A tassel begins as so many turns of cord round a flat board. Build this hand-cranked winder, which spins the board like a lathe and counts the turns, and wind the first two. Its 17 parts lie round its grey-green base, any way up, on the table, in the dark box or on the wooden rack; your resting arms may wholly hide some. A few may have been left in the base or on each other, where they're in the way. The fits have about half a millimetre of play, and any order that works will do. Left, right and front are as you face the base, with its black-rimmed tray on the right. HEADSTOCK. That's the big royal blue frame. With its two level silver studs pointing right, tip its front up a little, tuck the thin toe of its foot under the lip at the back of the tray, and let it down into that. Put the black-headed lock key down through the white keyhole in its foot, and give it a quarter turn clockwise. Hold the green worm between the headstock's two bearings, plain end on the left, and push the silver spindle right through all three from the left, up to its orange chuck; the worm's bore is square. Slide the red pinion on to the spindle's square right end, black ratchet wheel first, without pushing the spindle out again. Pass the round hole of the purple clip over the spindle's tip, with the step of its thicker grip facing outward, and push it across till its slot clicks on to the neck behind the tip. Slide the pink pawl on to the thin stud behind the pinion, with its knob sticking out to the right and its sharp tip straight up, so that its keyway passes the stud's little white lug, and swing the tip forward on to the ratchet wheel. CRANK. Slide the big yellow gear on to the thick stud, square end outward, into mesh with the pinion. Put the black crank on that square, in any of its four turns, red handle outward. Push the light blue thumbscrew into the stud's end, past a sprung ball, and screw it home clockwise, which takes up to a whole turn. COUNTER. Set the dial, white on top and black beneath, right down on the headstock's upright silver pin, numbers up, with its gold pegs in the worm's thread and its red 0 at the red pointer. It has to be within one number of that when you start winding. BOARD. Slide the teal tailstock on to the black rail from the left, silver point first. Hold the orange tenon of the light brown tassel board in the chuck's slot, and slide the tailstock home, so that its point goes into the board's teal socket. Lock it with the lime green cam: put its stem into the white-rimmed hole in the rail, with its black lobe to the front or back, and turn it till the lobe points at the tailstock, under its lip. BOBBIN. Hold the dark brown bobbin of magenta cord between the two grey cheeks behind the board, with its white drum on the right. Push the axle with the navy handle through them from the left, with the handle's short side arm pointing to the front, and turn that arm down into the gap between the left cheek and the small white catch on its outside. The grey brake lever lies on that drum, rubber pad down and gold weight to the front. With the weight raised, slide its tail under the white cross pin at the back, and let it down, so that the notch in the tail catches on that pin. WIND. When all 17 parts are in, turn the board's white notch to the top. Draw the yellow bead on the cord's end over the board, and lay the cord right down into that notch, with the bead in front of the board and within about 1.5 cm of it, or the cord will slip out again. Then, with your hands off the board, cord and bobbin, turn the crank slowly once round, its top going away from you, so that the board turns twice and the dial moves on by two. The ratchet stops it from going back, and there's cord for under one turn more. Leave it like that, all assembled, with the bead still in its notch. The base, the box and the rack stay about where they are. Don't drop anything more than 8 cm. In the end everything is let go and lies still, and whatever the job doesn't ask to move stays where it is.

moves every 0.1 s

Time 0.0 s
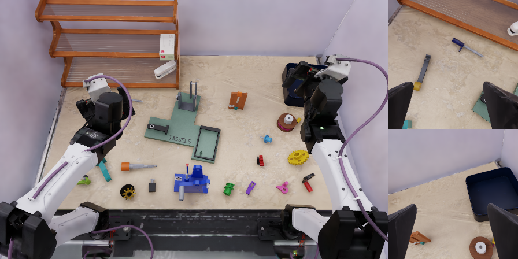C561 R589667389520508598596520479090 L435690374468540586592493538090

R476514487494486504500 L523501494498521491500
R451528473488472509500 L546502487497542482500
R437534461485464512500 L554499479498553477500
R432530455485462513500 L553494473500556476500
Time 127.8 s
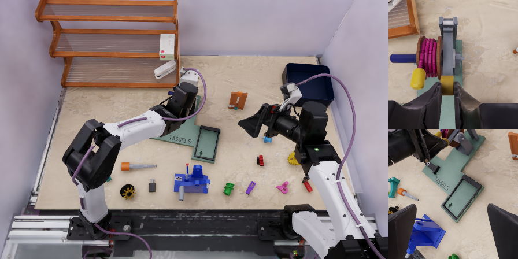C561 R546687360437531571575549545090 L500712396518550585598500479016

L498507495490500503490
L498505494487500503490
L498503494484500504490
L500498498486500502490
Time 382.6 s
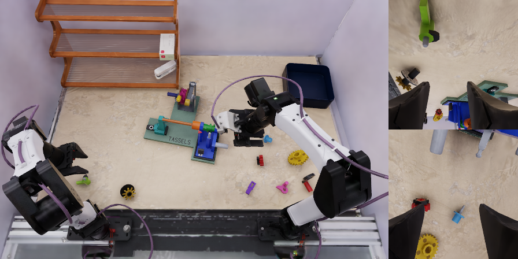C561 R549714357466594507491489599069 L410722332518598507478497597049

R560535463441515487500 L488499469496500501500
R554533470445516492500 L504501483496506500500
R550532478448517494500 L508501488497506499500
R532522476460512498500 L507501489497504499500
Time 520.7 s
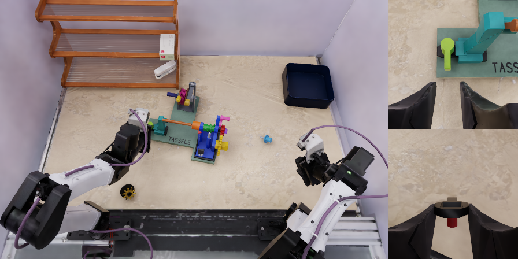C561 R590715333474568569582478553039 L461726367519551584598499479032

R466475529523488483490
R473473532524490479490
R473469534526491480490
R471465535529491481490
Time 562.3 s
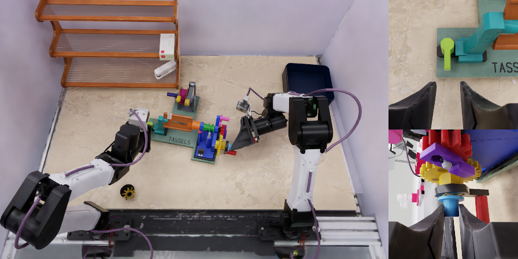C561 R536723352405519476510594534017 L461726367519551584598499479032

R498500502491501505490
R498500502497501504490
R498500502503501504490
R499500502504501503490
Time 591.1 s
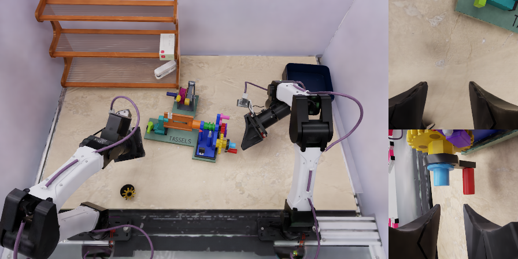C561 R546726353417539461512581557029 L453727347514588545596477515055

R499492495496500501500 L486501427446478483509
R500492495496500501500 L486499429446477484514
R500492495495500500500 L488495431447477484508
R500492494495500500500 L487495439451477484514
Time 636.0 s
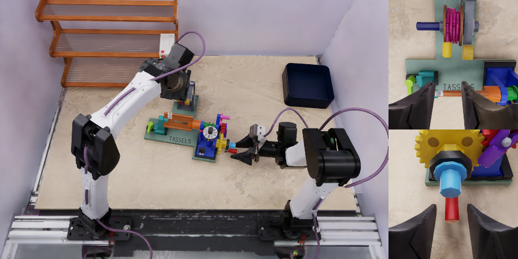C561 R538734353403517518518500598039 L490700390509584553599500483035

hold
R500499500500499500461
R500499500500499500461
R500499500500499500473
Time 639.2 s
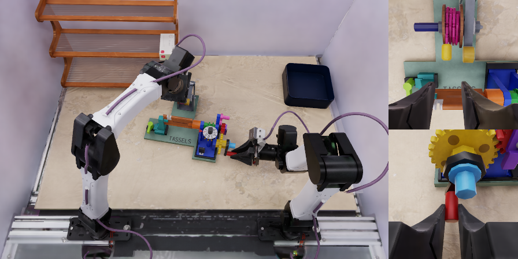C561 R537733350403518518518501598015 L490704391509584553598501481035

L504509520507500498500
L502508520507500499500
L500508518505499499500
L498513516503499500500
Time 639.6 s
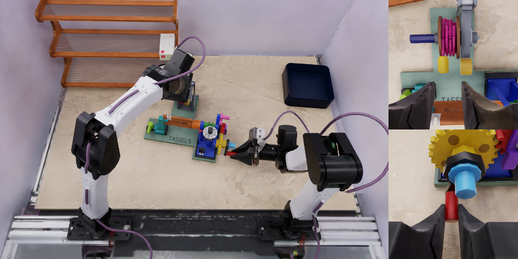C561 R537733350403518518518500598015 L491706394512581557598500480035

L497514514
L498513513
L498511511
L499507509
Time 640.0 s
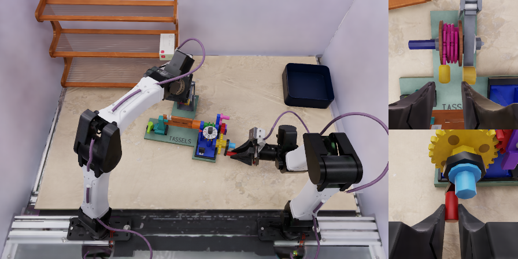C561 R537733350403518518518500598015 L491710396511581557598500480035

L498507509501499500500
L498508509500499501500
L497510509
L498508508
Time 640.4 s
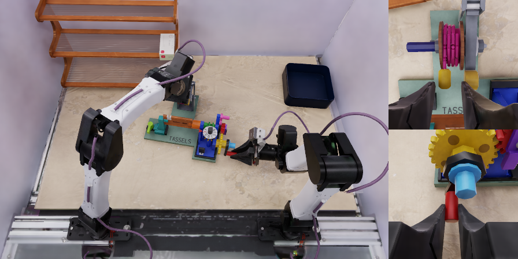C561 R537733350403518518518500598015 L491713397510582556598501480035

L498502508
L499498507
L499497507
L499496507
L499497507
L499497506
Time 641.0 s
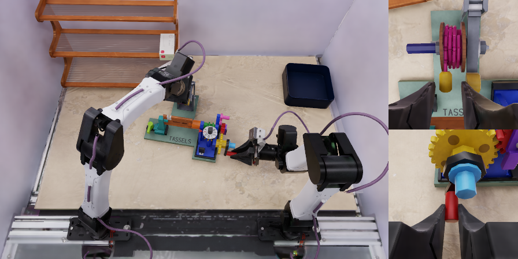C561 R537733350403518518518500598015 L491713398510582556598501481035

L499497505
L500497504
L501497502
L501497502
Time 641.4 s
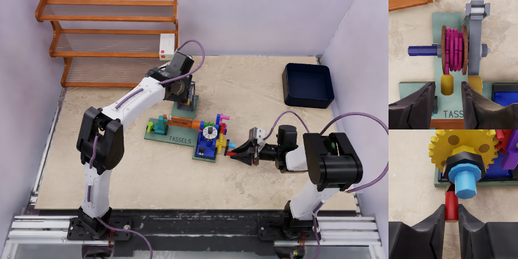C561 R537733350403518518518500598015 L491713399510582557598501481035

L501497501
L500497501
hold
hold
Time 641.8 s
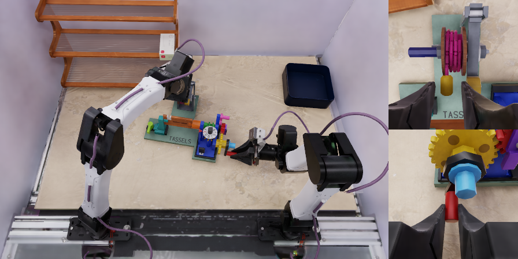C561 R537733350403518518518500598015 L491713399510581557598501481035

hold
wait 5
L500500499500499500466
L500500499500500500466
L500500499500500500477
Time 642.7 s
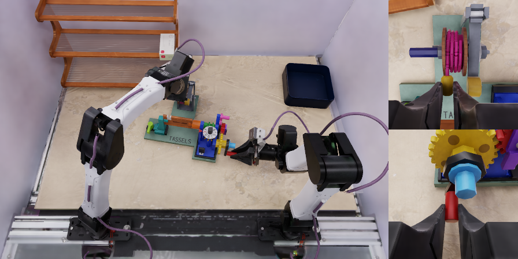C561 R537733350403518518518500598015 L491713399510581557598501481014

L500500499500500500487
L500500499500500500487
L500500499500500500487
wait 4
L500494496503502499490
L499488492507504497490
L496485485509506497490
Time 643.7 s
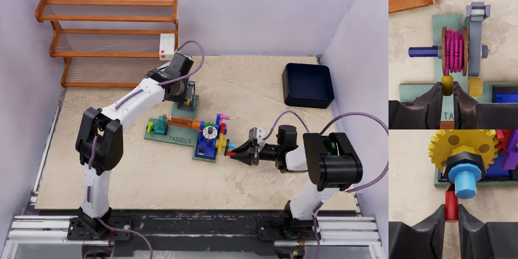C561 R537733350403517518518500598015 L490714398511580559598501481014

L494478480510506497490
L492473478510506497490
L491473478510506497490
L492478477509506497490
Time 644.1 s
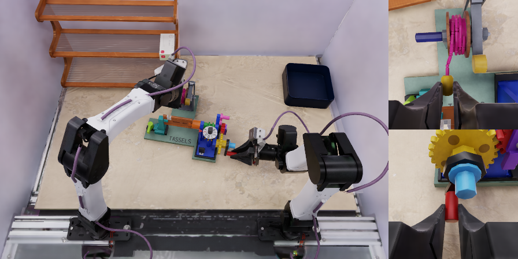C561 R537733350403517518518500598015 L487709392516575564597500476014

L493483475507506498490
L493487474506505498490
L494491473505505498490
L494493473504504499490
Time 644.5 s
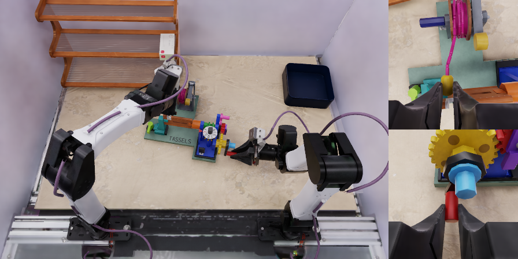C561 R537733350403517518518500598015 L484707385519572567596500473014

L496494476503504499490
L497494480503504499490
L497496483502503499490
L498498484502503499490
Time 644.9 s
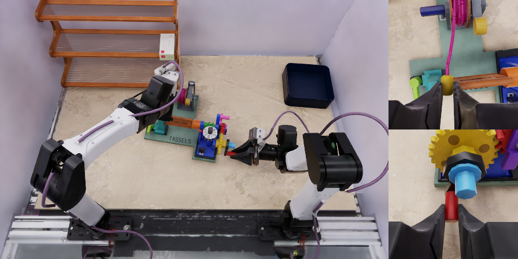C561 R537733350403517518518500598015 L482706380520570568596500471014

L499498485
L499499485
L499498485
L498498486
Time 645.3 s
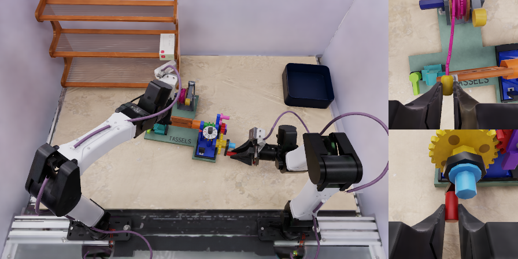C561 R537733350403517518518500598015 L481706377521570568595500470014

L499498489
L500499492
L501500494
L501500494
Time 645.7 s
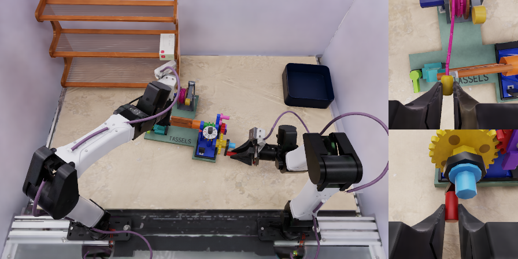C561 R537733350403517518518500598015 L481706376522569569595500470014

L501500494
L501500494
L501500494
L501499496
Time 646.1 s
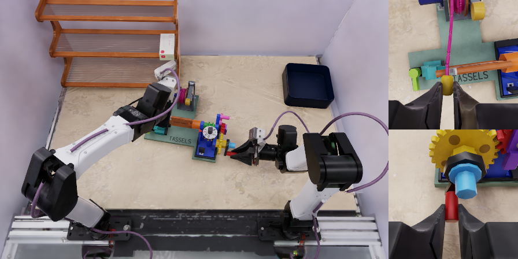C561 R537733350403517518518500598015 L481706374522569569595500469014

L501499498
hold
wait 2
L502503500
L503506500501500500490
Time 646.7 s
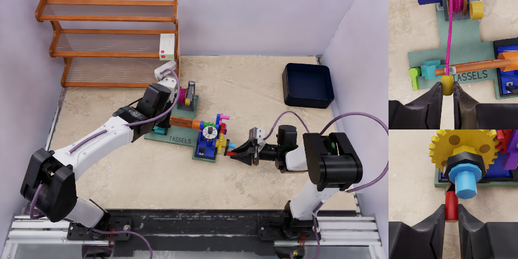C561 R537733350403517518518500598015 L481706374523569569595500469014

L504510499
L504512499
L503511501
L503510503
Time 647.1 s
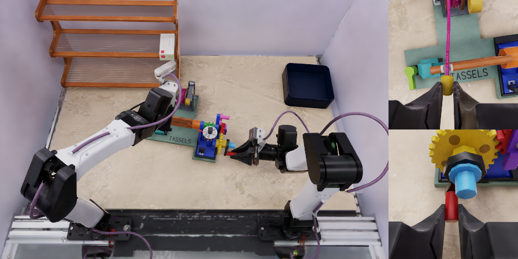C561 R537733350403517518518500598015 L482709373522569569595501468014

L502511503
L502512503
L502510504
L502510503
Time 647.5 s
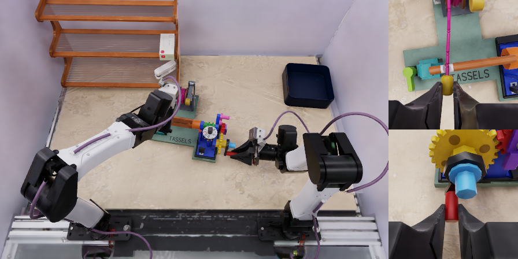C561 R537733350403517518518500598015 L482711373523568570595501469014

L502512502
L501514501498500500490
L501513500
L502510501
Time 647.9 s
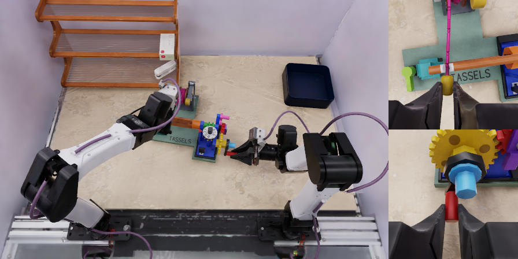C561 R537733350403517518518500598015 L481712373522568570595501469014

L502510502
L502509502
L502509502
L502508501
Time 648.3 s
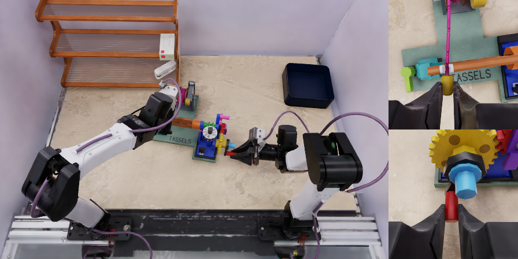C561 R537733350403517518518500598015 L482713373522568569595501469014

L501506501
L501504500
L500504500
L500504500
L500504500
L500504499
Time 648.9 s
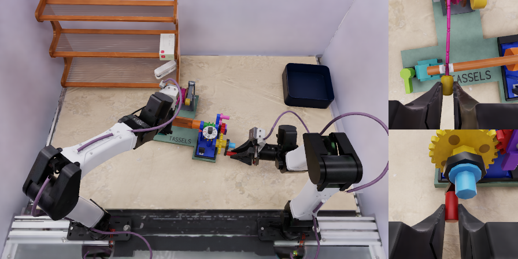C561 R537733350403517518518500598015 L482713373522568570595501469014

L500504499
L500504499
L500504498
L500504498
L500504498
L500505498
L501506498
L501506498
L501506498
L500506498
L500506498
L500506498
L500506498
L500506498
L500506497
L501506497
L500506497
L500506498
L500506498
L500506498
L500504498
L500502500500500500490
L500502499500500500514
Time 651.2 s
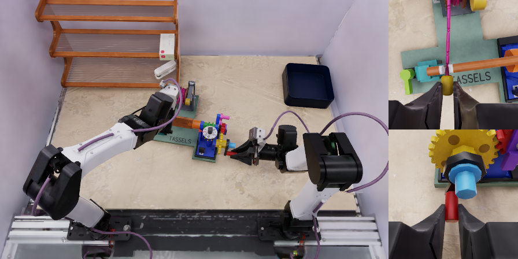C561 R537733350403517518518500598015 L482713374522568570595501469014

L501502499500500500514
L500502499500500500513
L499497500
L499490502
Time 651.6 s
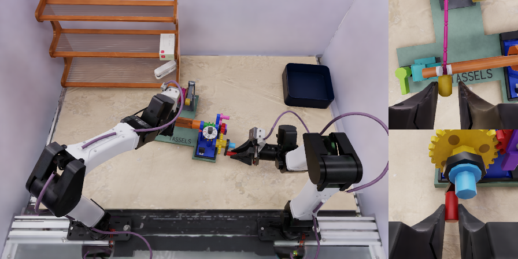C561 R537733350403517518518500598015 L482717373522570568595501468027

L500489502503499499500
L500489502503500499500
L498486498
L495483494502499500500
L491478484501499501500
L487477475499498502500
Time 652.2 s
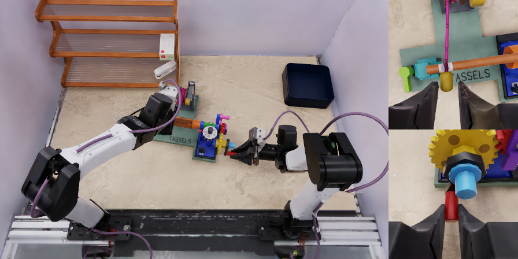C561 R537733350403517518518500598015 L482712372523568569595500468027

L485477467498498503500
L483478463497498504500
L485478463498499503500
L486478465499500502500
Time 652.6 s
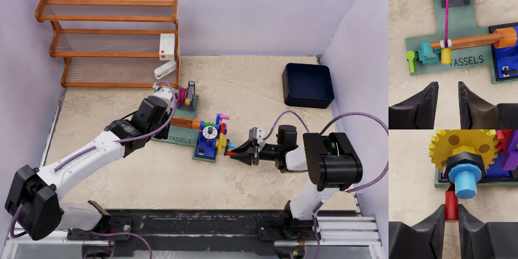C561 R537733350403517518518500598015 L479703363525567570595499468027

L489486475
L490495484499499503500
L492504491498498505500
L493508494497498505500
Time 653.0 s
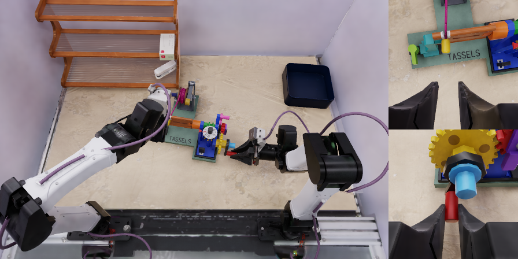C561 R537733350403517518518500598015 L478699359526566571595498468027

L495507494497499504500
L495506496498499504500
L496505497498499503500
L497504498
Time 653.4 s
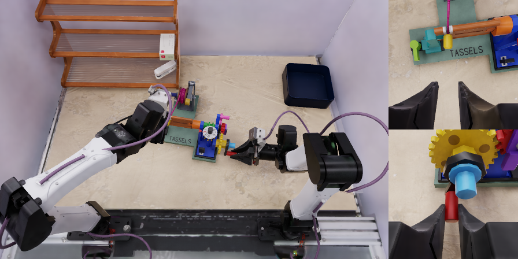C561 R537733350403517518518500598015 L477700358523567570595500469027

L498503499
hold
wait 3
R499498498
R498497496
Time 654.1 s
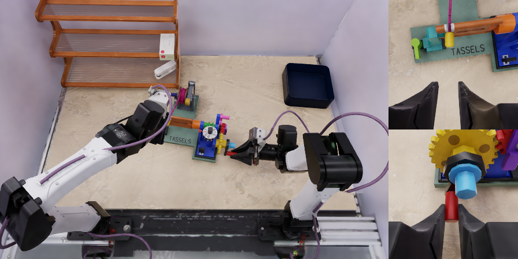C561 R537733350403517518518500598015 L477700358522568570595500469027

R498496494
R498495492
R497493490
R497493490
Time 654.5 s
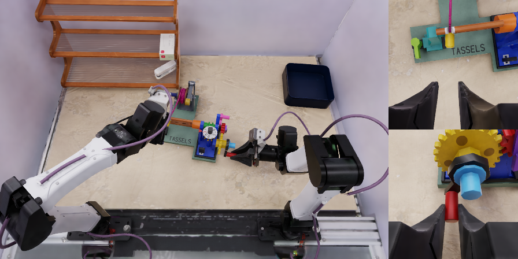C561 R537732348403517518518501598015 L477701358522568570595501469027

R497492490
R498492491
R498492491499500500490
R498491490
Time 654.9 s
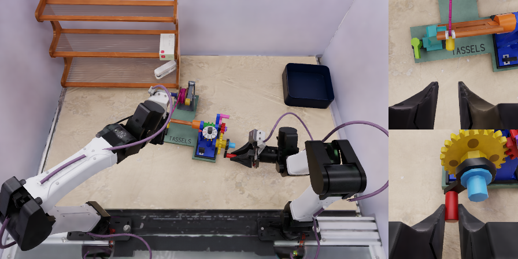C561 R536731347403518518519501598015 L477701358522568570595501469027

R498491490
R498490490
R498490491
R498490492
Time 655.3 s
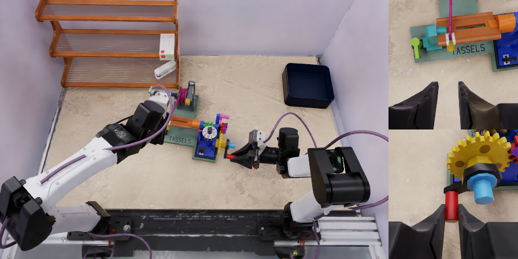C561 R536729345403518518519501598015 L477701358522568570595501469027

R499490493
R499490493
R499490494
R499489495
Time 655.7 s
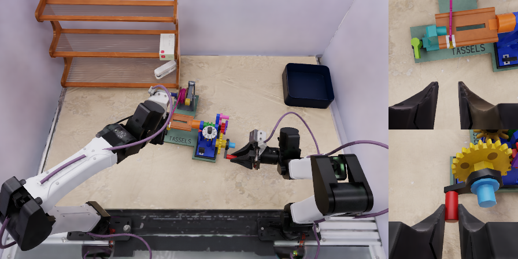C561 R536726344403518518519502598015 L477701358522568570595501469027

R499489495
R499489496
R499489497
R499489498
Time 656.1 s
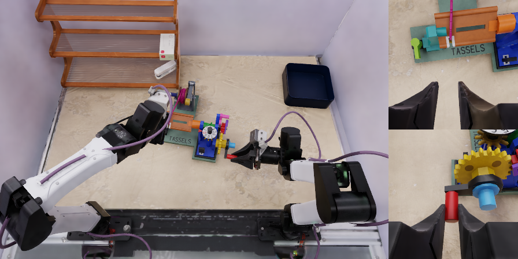C561 R536724343403518518519501598015 L477701358522568570595500469027

R499489499
R499488500
R499487501
R499486501
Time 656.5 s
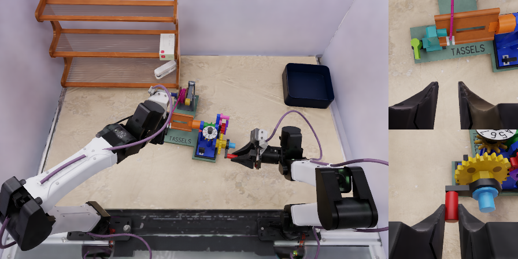C561 R536723343404519518519501598015 L477701358522568570595500469027

R499485503
R499485503
R499484505
R500484506
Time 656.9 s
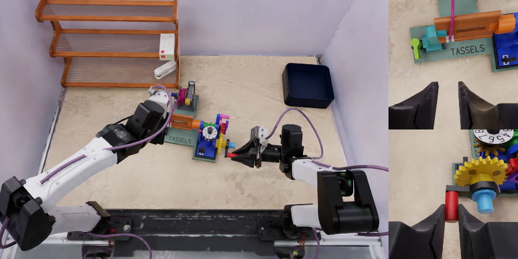C561 R536721343404519518519504598015 L477701358523568570595500469027

R500483507503498501490
R500483508504498501490
R500481509505498502490
R501481510507499502490
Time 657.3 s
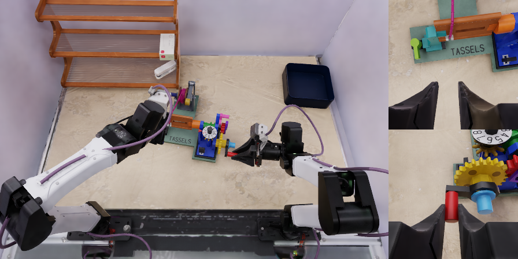C561 R536720344404520517519508598015 L477701358523568570595500469027

R501480512508499502490
R501478514509499502490
R501477516509499502490
R501477517510499502490
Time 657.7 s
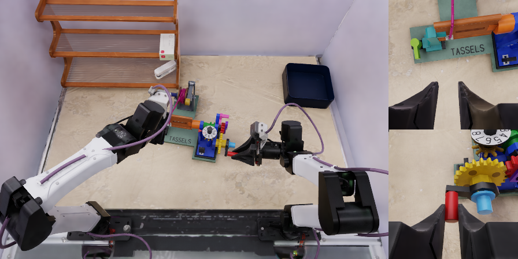C561 R536719344404521516519510598015 L477701358523568570595500469027

R502477519511499502490
R502476521512498502490
R502476523513498502490
R502475525514498502490
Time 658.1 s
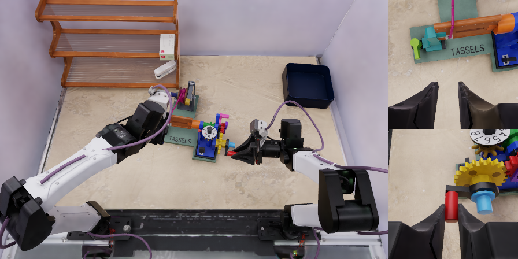C561 R536719344403522515518515597015 L477701358523568570595500469027

R503475527516499502490
R503474529518499502490
R503474532520499502490
R504474534521500502490
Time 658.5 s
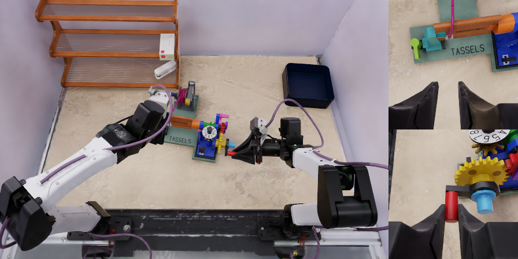C561 R536719344403521513517520596015 L477701358523568570595500469027

R504474536522500501490
R504473539524500501490
R504473541525500500490
R505474543527501500490
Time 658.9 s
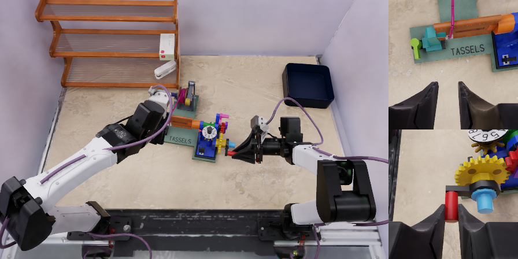C561 R536719344403520511516526595015 L477701358523568570595500469027

R505474546529501499490
R505475548530501499490
R506476550531501498490
R506476552533502497490
